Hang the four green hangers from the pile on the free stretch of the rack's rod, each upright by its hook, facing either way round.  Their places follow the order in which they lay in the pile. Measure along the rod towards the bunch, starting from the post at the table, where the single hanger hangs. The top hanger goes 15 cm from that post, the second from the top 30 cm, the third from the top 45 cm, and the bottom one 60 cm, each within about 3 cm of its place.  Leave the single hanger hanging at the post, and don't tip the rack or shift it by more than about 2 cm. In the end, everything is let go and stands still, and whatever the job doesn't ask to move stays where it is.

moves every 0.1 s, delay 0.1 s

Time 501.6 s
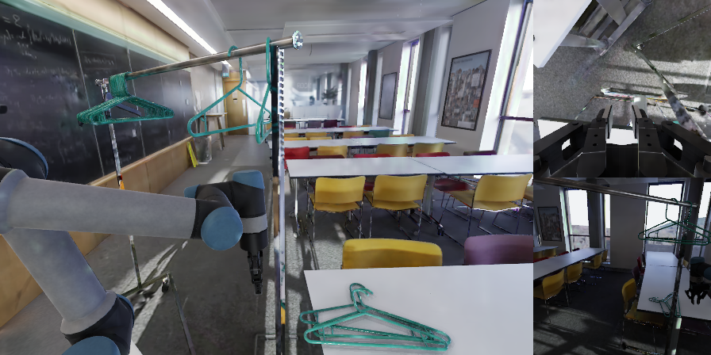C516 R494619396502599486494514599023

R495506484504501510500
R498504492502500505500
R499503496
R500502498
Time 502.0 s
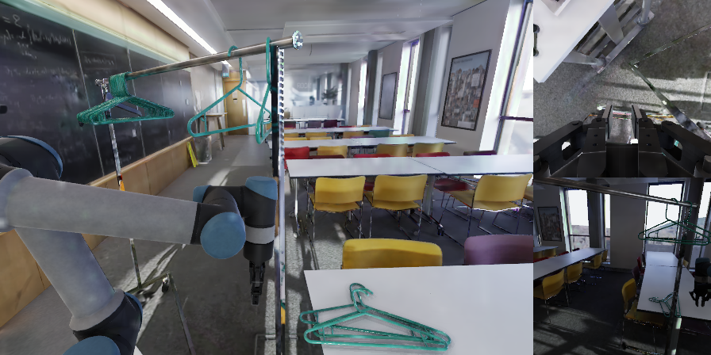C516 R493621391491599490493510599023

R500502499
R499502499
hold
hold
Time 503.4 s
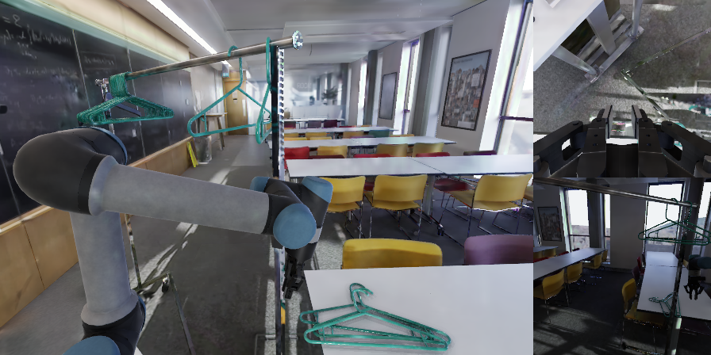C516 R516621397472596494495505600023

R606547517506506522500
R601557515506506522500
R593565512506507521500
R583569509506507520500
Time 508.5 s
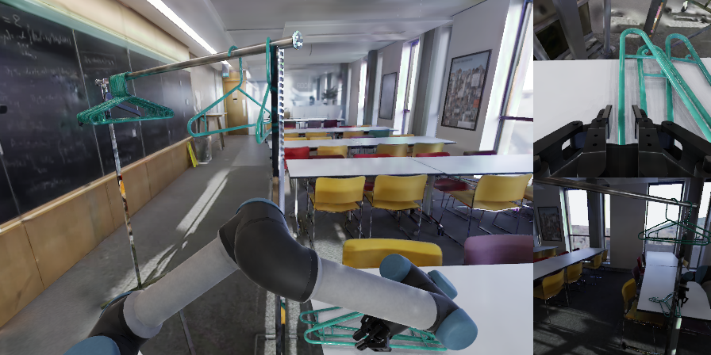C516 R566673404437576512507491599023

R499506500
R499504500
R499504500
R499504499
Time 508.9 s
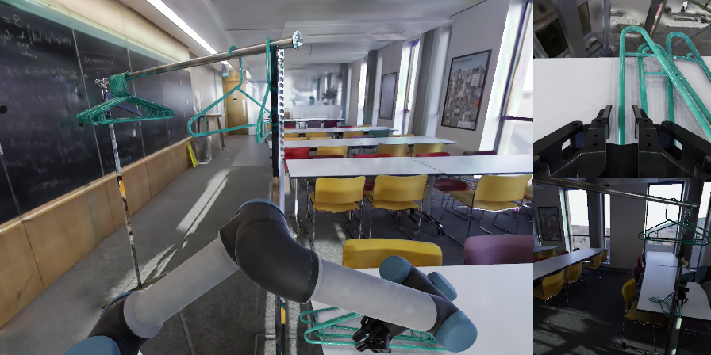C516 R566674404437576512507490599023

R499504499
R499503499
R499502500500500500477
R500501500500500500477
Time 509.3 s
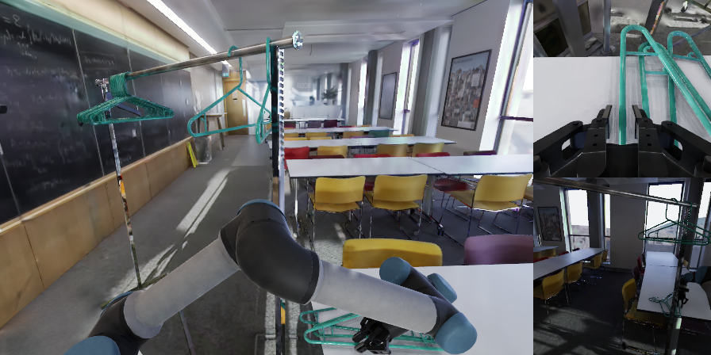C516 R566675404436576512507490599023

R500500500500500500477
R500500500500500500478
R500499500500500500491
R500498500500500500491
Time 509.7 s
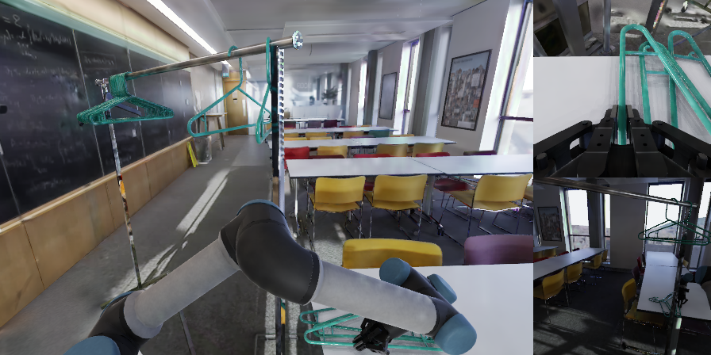C516 R566675404436576512507490599008

R500492500500500500491
R500486500
R500481500
R501475500
R502472500
R502472501
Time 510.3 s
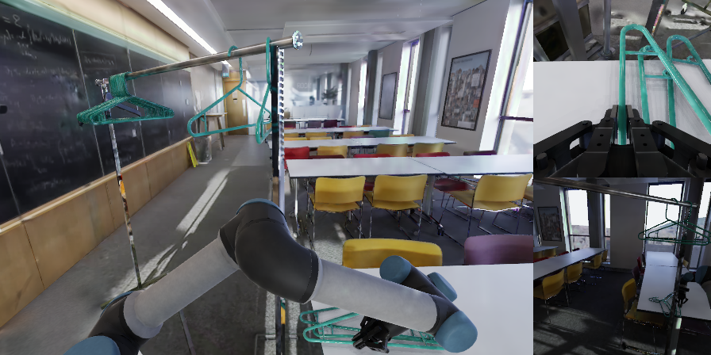C516 R565673404436576512507490599008

R503477501
R503482501
R503487500
R502490500
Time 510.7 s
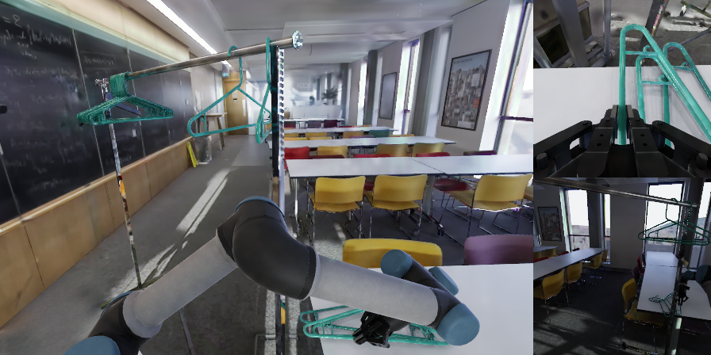C516 R565669404435575512507490599008

R502491500
R502493500
R502495500
R501497500
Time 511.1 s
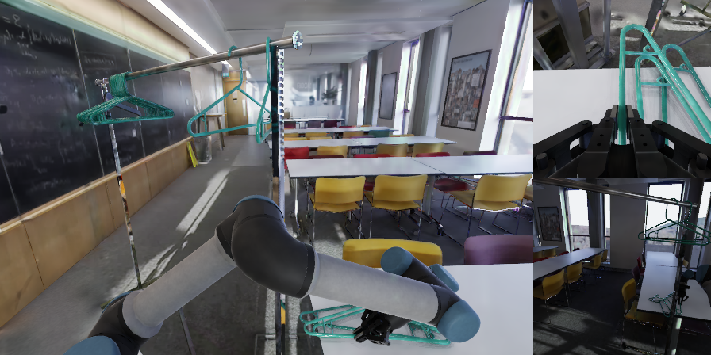C516 R566667404436576512507490599008

hold
hold
hold
R500502500
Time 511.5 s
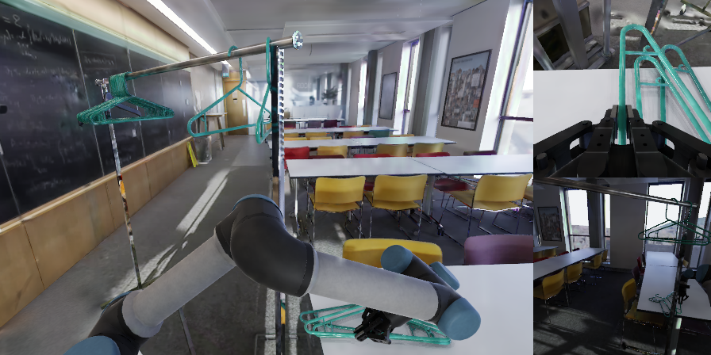C516 R566666404436576512507490599008

R500502500
R500502500
R499502500
R499502500
R499502500
R499502500
R499502500
R499502500
hold
R497499499
R491490497497501499491
R481477494493501498491
R469460490488502496491
R455444485483502494491
R439433480479503491491
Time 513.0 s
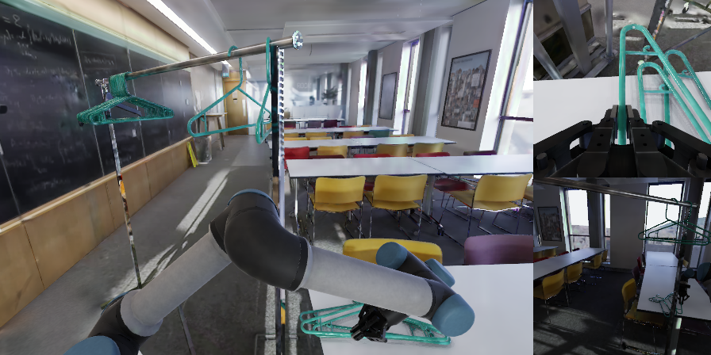C516 R562663402437577509508495600008

R424425475475503489491
R410423470473505486491
R398425465471506484491
R418443472477505487491
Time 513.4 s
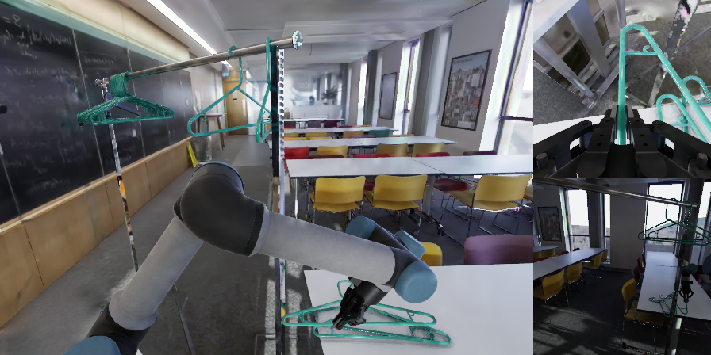C516 R545647396443582495511514598008

R412449468477505485491
R407455465477506484491
R397460460475507481491
R392467456475508480491
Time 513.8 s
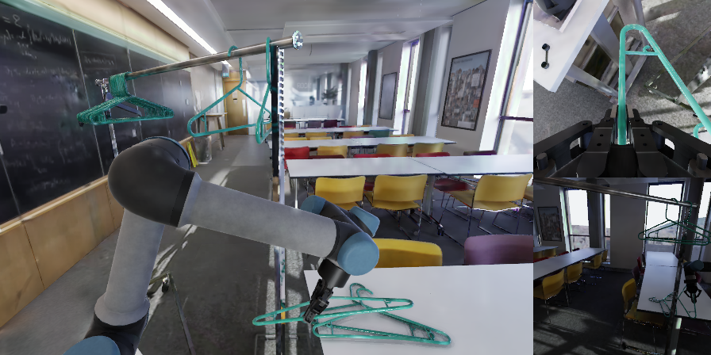C516 R523634388453586480519531593008

R394475455476508479491
R401484457478508479491
R414492461481507481491
R430497468485506484491
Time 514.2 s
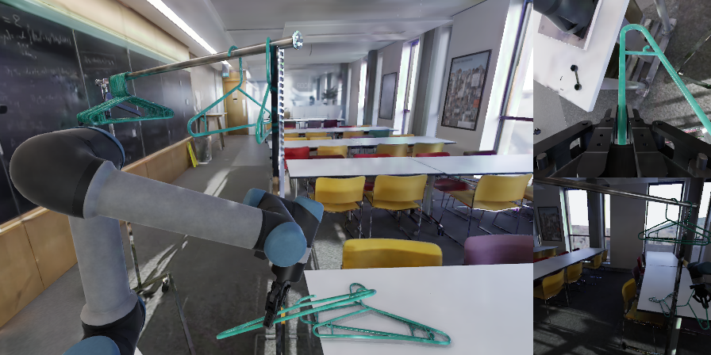C516 R498627377465587466531545584008

R449500476489504488491
R467500485493503492491
R481500491496501495491
R491499496498501497491
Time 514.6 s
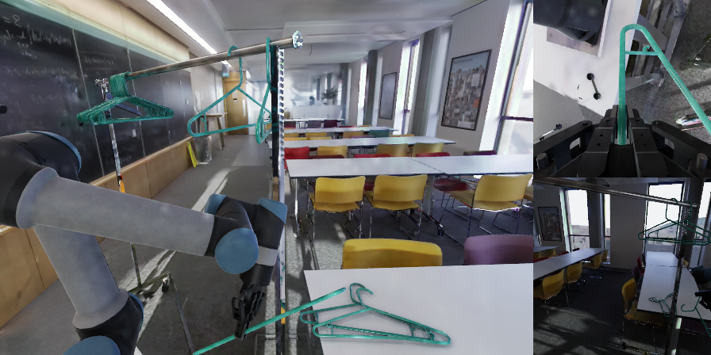C516 R484627370473587458539550577008

R496498498
R498498500
R499498500
R500498501
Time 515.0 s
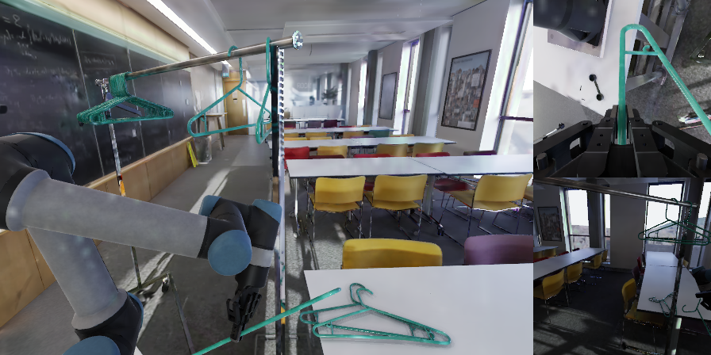C516 R483627369474586457541550576008

hold
hold
R498499500499498499491
R493499501494495498491
R487498501487489495491
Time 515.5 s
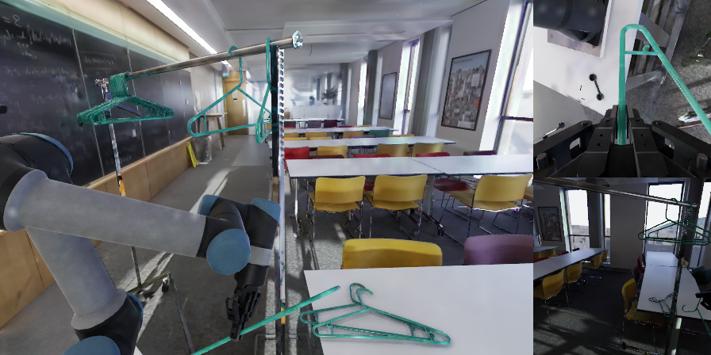C516 R483627369475586456541550576008

R481497502479483491491
R477493504472476485491
R476488507468470479491
R478482512467465472491
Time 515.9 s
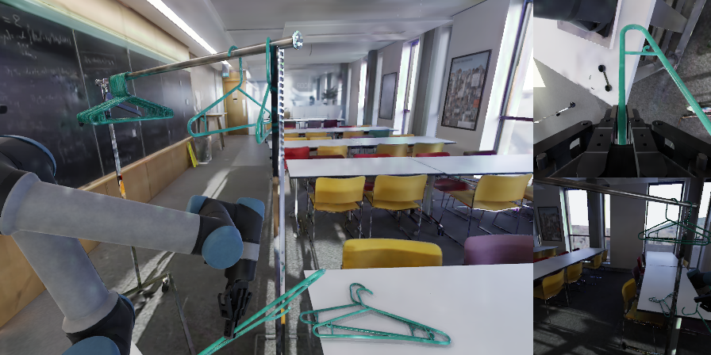C516 R478626370487580441535559573008

R481477518468461467491
R484472525472458463491
R486469531477458462491
R487469535483460463491
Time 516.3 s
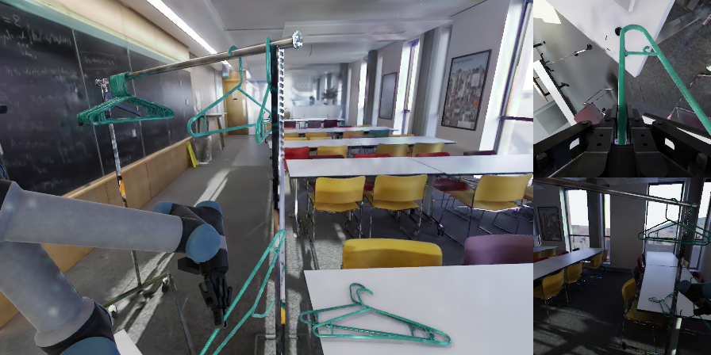C516 R473621373527559424530570565008

R488472534488465468491
R490479528493473476491
R492486520496482484491
R495492512498489491491
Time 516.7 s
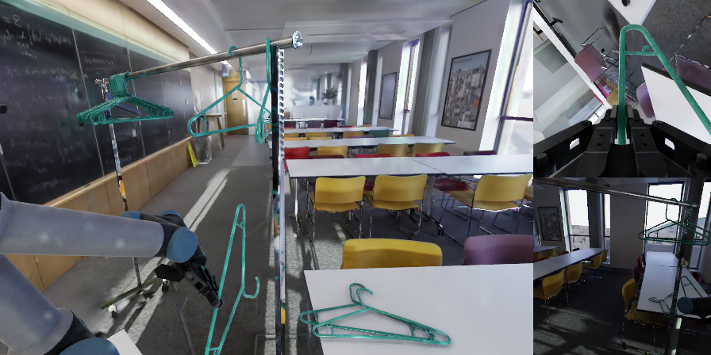C516 R471614381562539432530569566008

R497497506499494496491
R499499502499497498491
hold
hold
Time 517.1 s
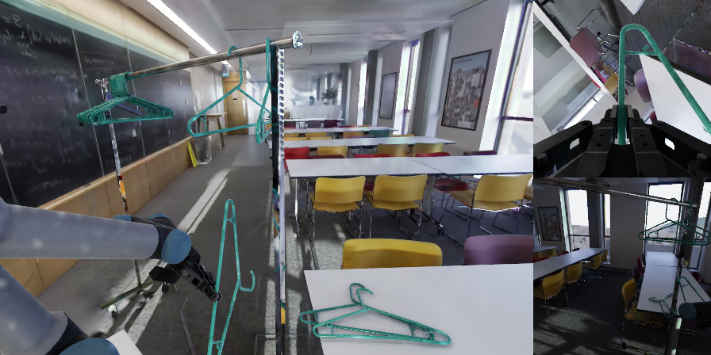C516 R470612383569534436529568568008

hold
hold
R501498504502500499491
R506492517507499496491
R511482537514498492491
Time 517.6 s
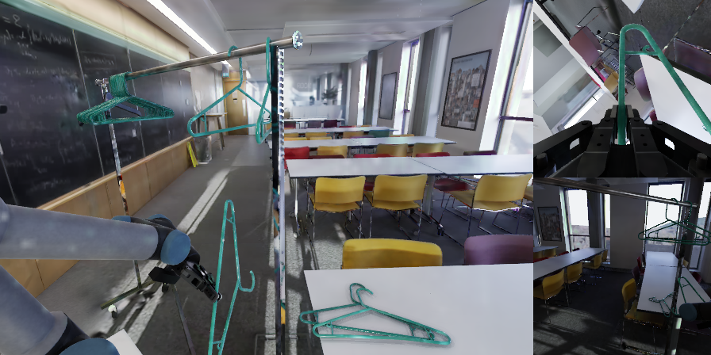C516 R470612383570534437529568568008

R518469561523497486491
R522455586533496481491
R523441609543495477491
R518450590536496481491
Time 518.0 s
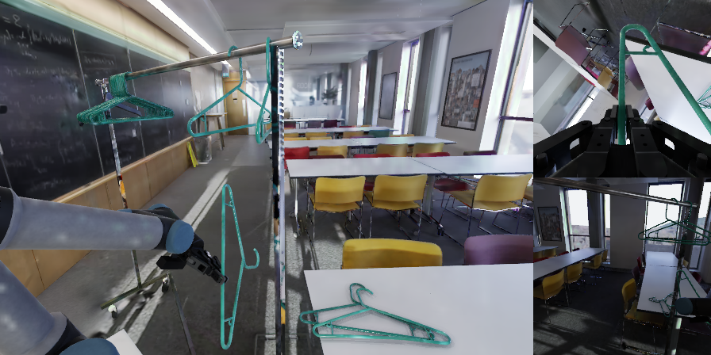C516 R473606396575536444533552579008

R514440603543495480491
R509429615549494479491
R505442593540495483491
R499429607547495482491
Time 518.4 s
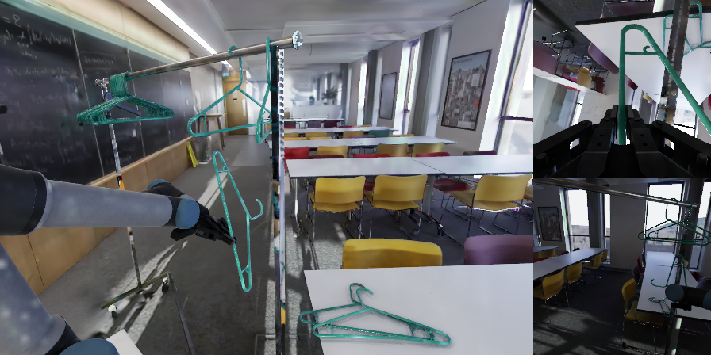C516 R477592421584539461535515592008

R491419615553494482491
R491433593544495486491
R483422600550494487491
R475416602554493488491
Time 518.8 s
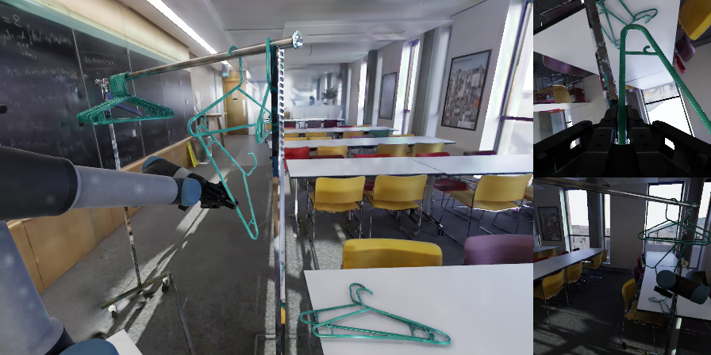C516 R476575446591538481530473591008

R478432580544494491491
R471426582548494492491
R466425578549493493491
R461424576550493494491
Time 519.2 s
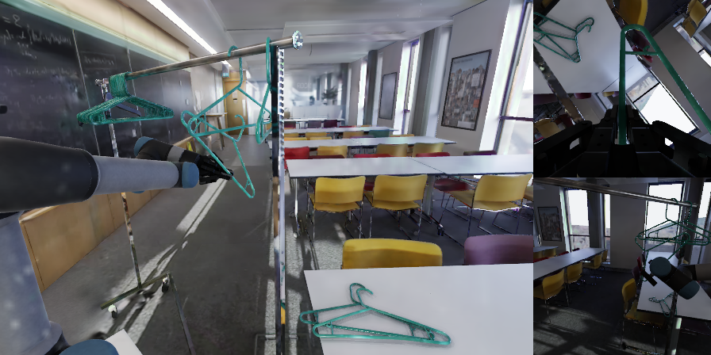C516 R470557467594534501522437575008

R460427569548493495491
R463438557541494497491
R471454542531495498491
R481470527520497499491
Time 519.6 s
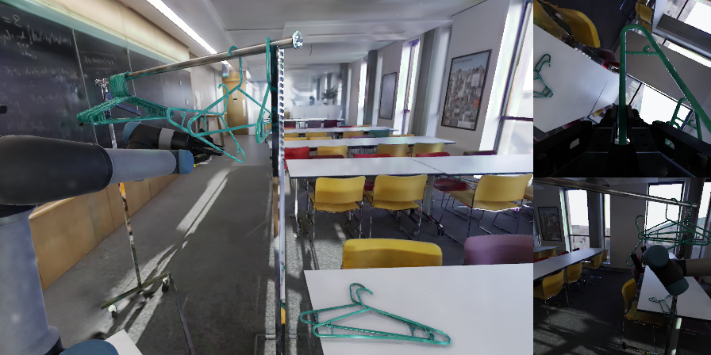C516 R461540483595526518515412546008

R489483516512498500491
R494491509506499500491
R497496505503499500491
R499499504
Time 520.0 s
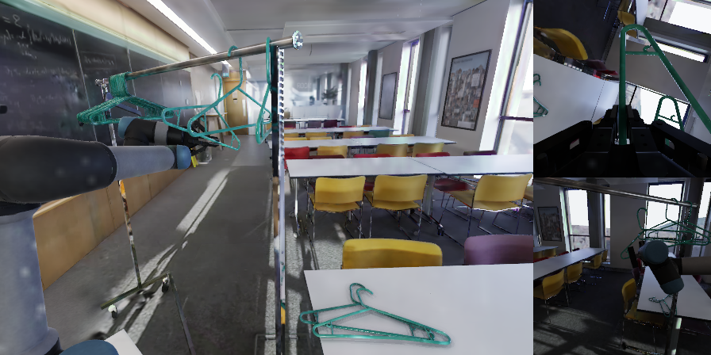C516 R457534488595523523514407534008

R500500503
R500500503
hold
hold
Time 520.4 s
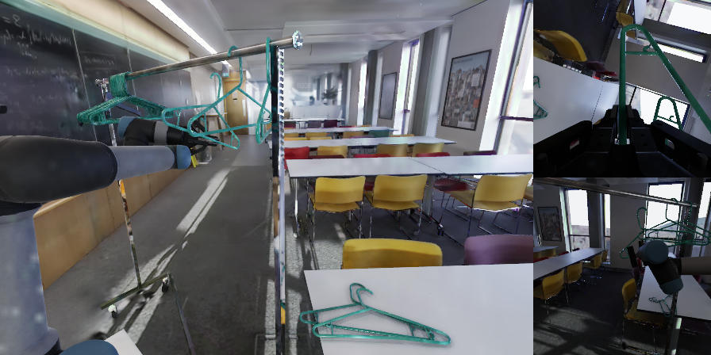C516 R457534488595523524514407533008

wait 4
R501495501
R502489503
R503484504
R504480506500501501491
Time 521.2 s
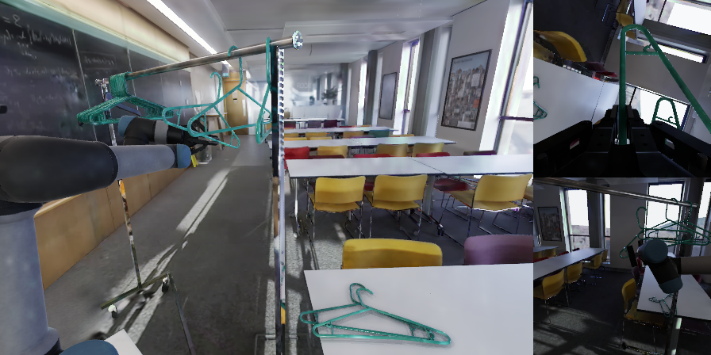C516 R457533489594523524514407533008

R505478506
R505481505
R504481504
R504480503501501500491
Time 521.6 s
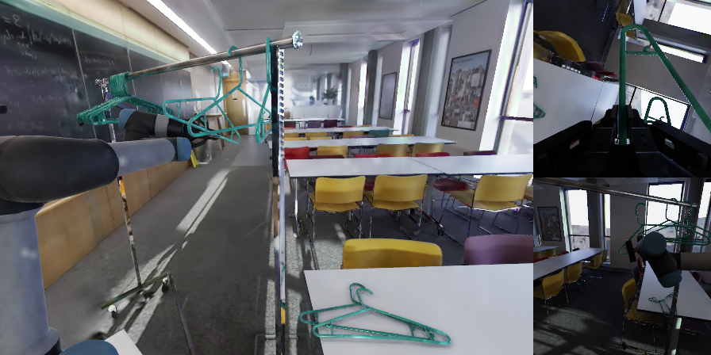C516 R458528491594523524515407533008

R503479503
R503477503502500499491
R503478502
R503478502504500498491
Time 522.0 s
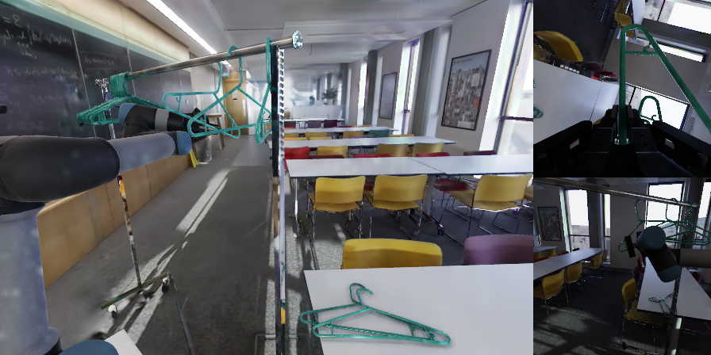C516 R458524491594523523515407533008

R503477501506500497491
R503476501508501496491
R503478501509501496491
R503479500514501494491
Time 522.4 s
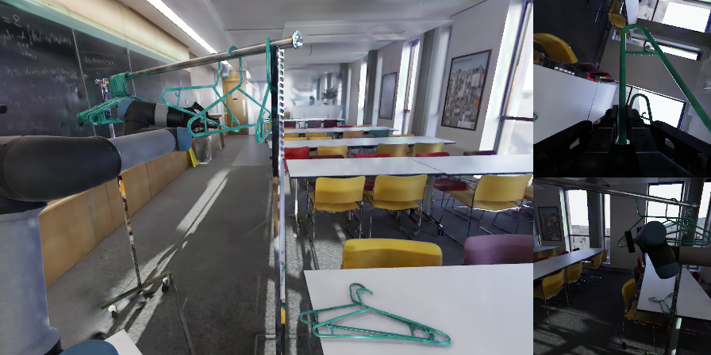C516 R458518492595520525513405529008

R503480501519501492491
R502487500519500492491
R502494499516500493491
R501501499513500494491
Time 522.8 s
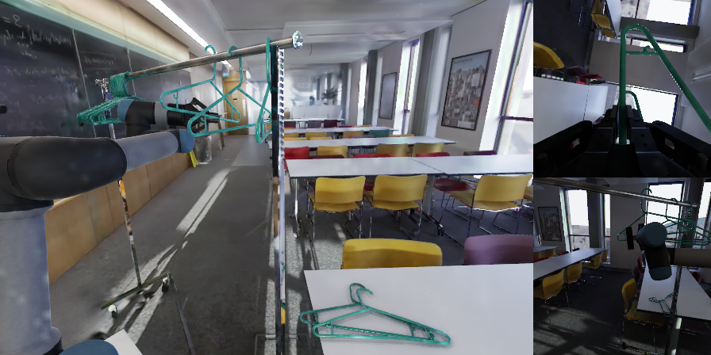C516 R459513493596511527507402516008

R501505499510501496491
R501508499508501497491
R501507499505501498491
R500507499504500498491
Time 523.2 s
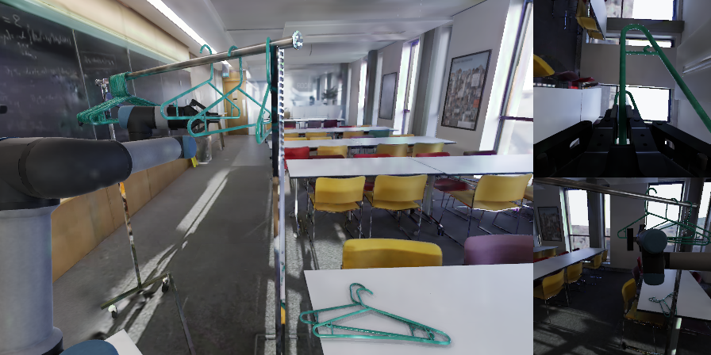C516 R459513493596505527503400506008

R500507500
R500507500
R500507500
R500507500
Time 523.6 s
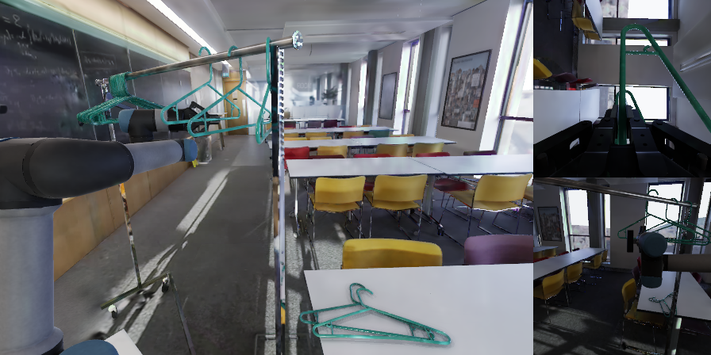C516 R459514492596503527502400504008

R501507500
R501507501
R501507501
R501506501
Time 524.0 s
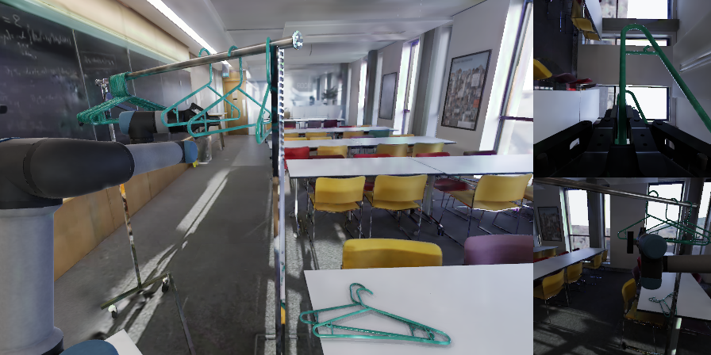C516 R459515492596503527502400503008

R501506500
R501506500
R501506500501501500491
R501506500
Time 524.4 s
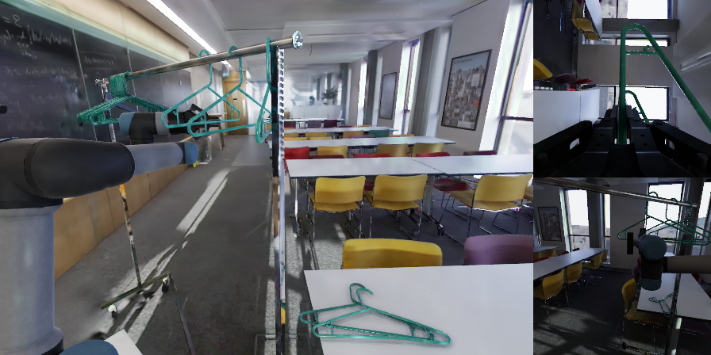C516 R459516493596503528502400503008

R501506500
R501505500
R500504500
R500504500
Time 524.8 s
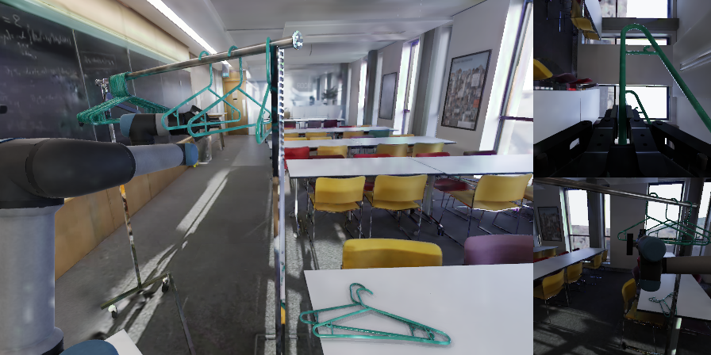C516 R459517493596502527502400502008

R500503500
R500502500
hold
hold
